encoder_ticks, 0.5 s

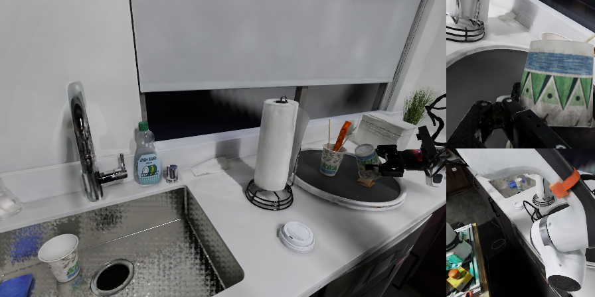R joints -23 31 -21 -117 94 98 14, 594 -218 118, 72 63 -27, 69 -65 33, 72. Camera 143 553 461, 83 -36 -42, -37 -93 5
1791,2404,1812,722,3122,3166,2212,72

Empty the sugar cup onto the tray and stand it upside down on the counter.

1803,2345,1812,661,3115,3178,2212,72
